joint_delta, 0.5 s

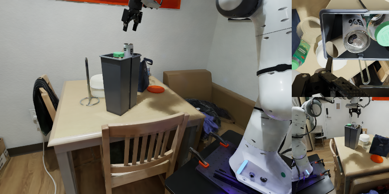R joints 12 21 -8 -65 7 102 -17, 717 83 486, 26 9 -96, -34 94 0, 88. Camera -55 641 525, 67 -61 -42, -66 -75 5

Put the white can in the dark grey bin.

done
